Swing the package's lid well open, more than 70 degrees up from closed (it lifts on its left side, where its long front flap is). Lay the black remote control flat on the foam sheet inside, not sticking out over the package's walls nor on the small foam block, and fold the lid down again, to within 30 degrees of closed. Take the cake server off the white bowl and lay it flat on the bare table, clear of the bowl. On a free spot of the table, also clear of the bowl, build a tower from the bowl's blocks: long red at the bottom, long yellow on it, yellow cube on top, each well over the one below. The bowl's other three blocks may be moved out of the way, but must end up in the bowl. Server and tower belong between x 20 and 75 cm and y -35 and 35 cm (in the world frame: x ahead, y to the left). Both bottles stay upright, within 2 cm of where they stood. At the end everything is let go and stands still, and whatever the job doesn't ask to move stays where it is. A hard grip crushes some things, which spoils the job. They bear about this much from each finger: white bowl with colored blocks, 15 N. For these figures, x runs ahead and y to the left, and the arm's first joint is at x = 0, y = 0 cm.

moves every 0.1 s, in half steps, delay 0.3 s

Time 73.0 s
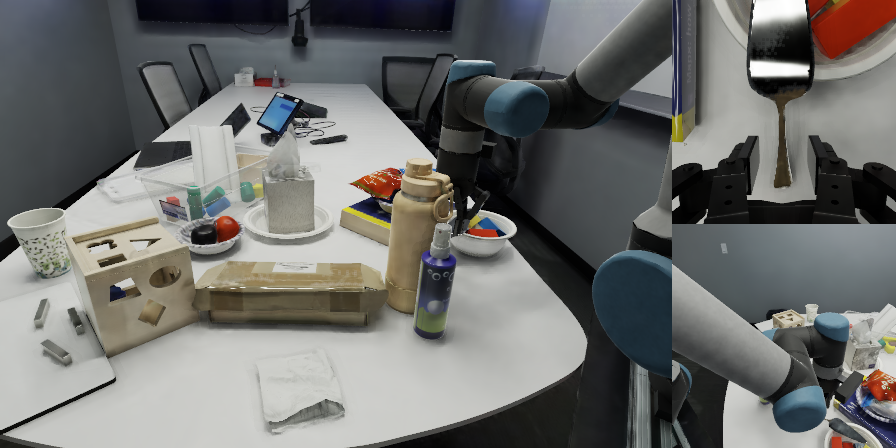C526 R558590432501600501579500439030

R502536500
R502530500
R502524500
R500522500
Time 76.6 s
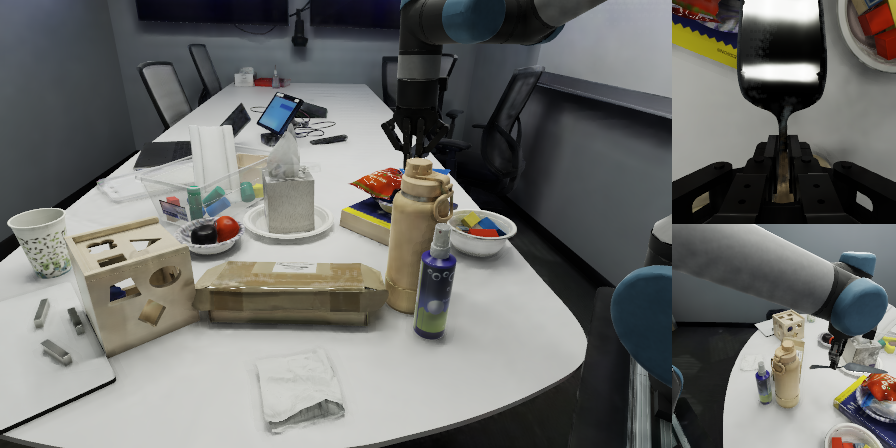C526 R538560440503600494593495464007

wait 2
R498504500500498500493
R492510500500490498493
R481520498497476497493
R467532498495460495493
R452544497490444494493
R437556495488428493493
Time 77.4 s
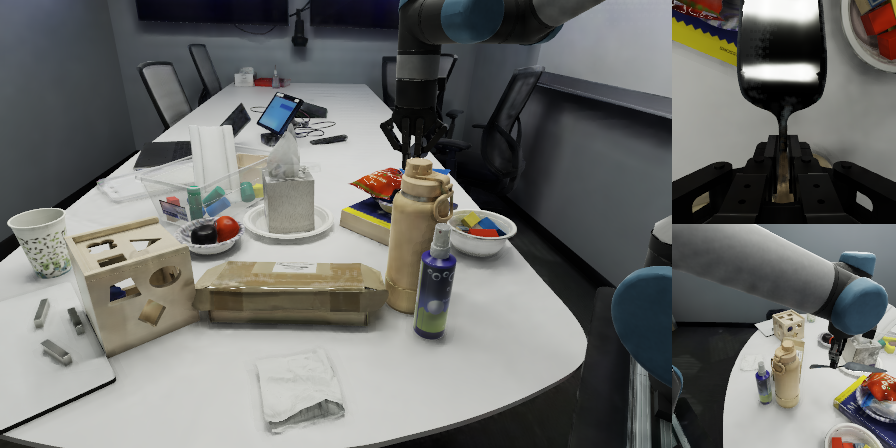C526 R538560440503600494594495466007

R426568492484416494494
R417578488482406492494
R411588481478398493494
R407594475475392492494
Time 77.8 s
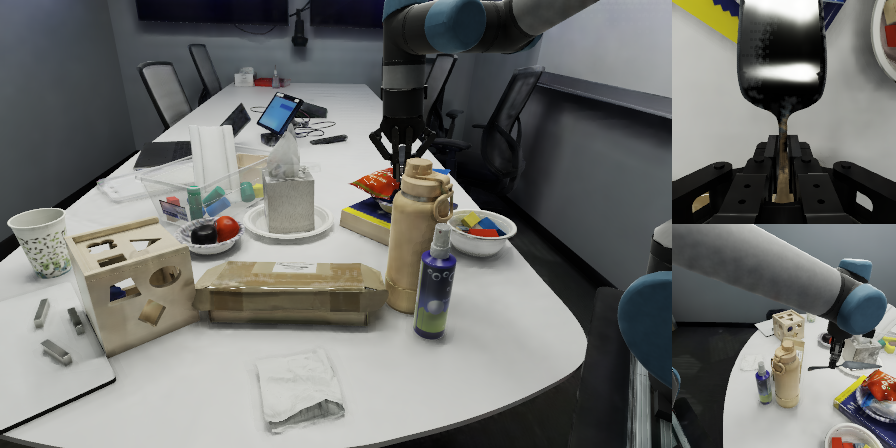C526 R531566439507599491599492491007

R406600470473390492494
R407602465473390492494
R410602462474394494494
R416598461474400494494
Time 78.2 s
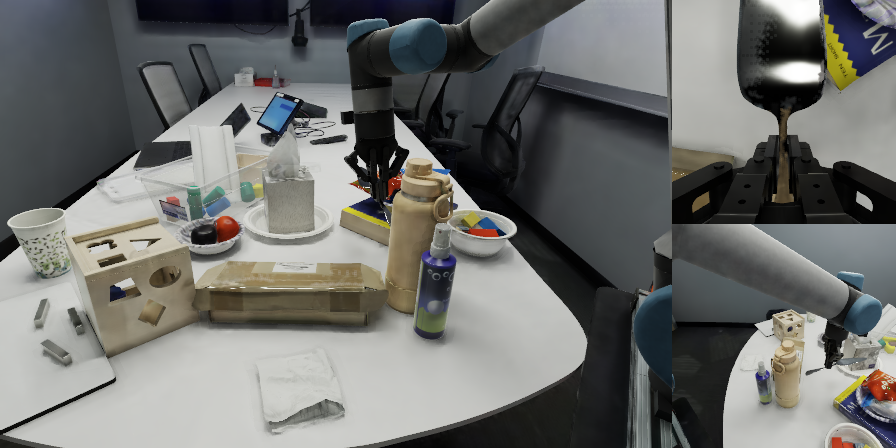C526 R520577437515598487594490534007

R426592461474410494494
R438582464476422496494
R449568469481436497494
R463550476485454498494
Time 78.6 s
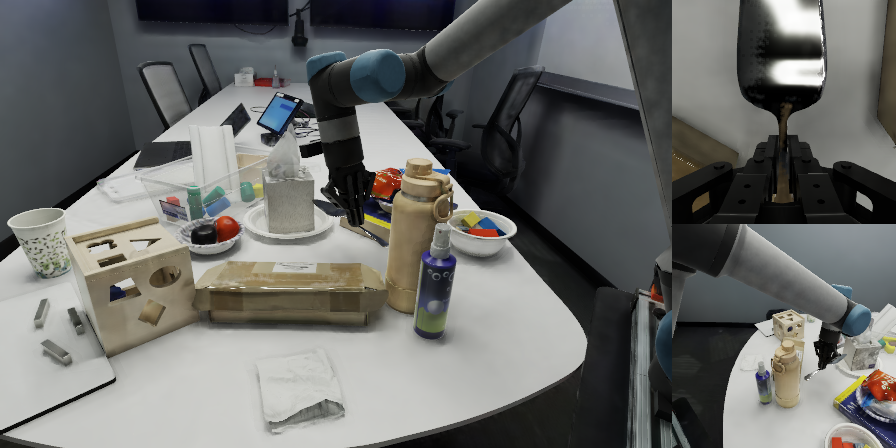C526 R510589432524596485570494571007

R478532485491470498494
R487518491493482498494
R493510496498490499494
R498504499
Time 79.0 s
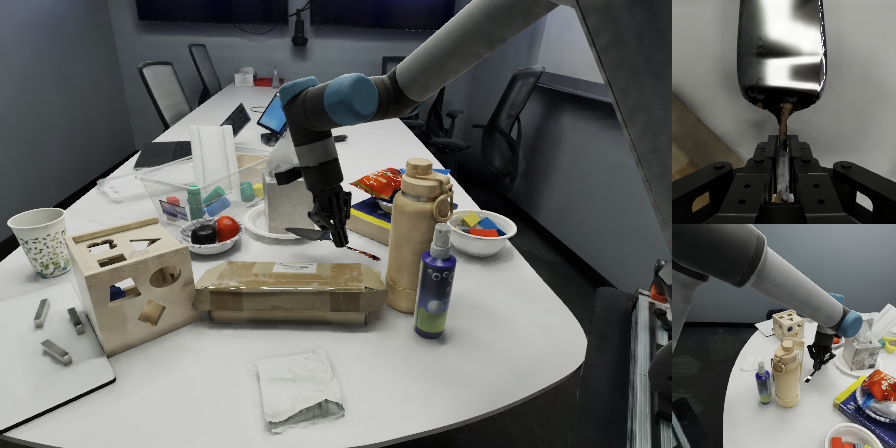C526 R504597428529594484550499587007

hold
hold
hold
hold
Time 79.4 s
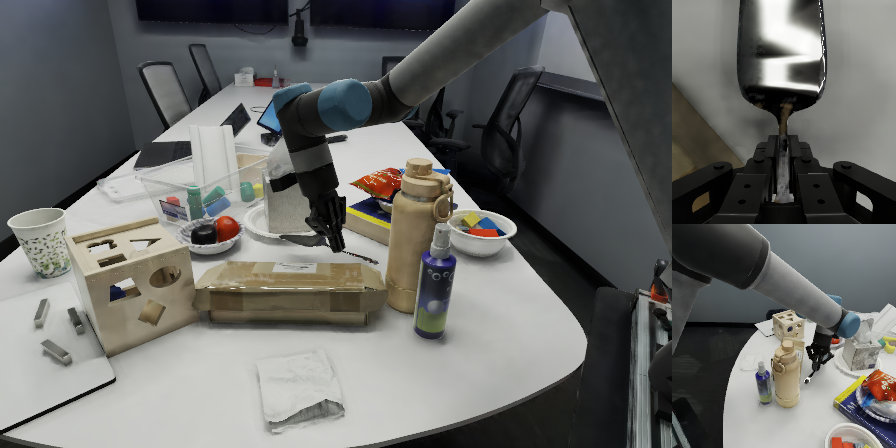C526 R503598428530594484547500588007

R497512503
R493524504
R491530504
R495534503
R498534500
R502528500
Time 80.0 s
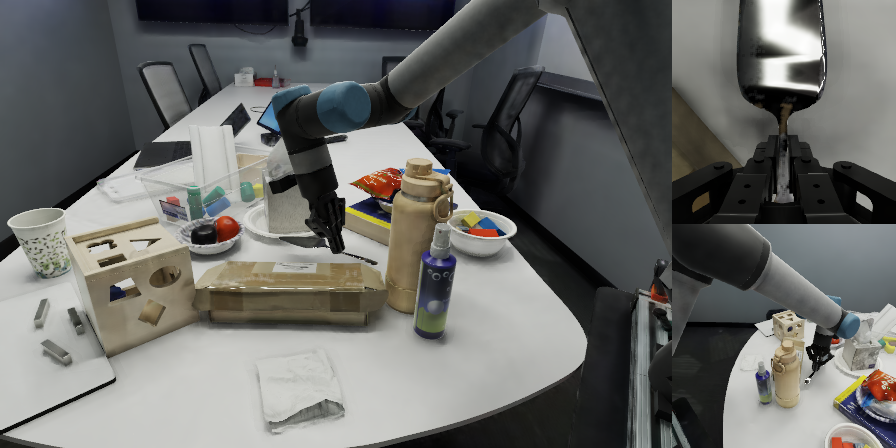C526 R503599428531594484546500589007

R503524497
R505520497
R507518496
R507514496
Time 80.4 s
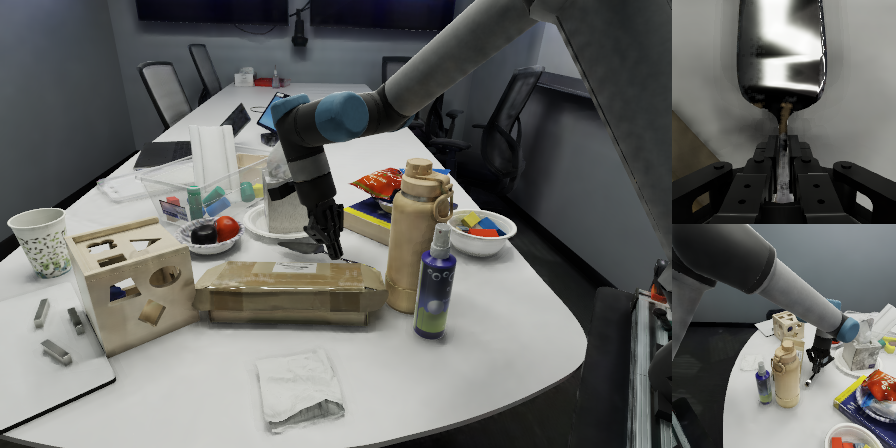C526 R502603429530594485546500589007

R505510497
R505508497498502500520
R505506497498502500520
R504504499500502500520
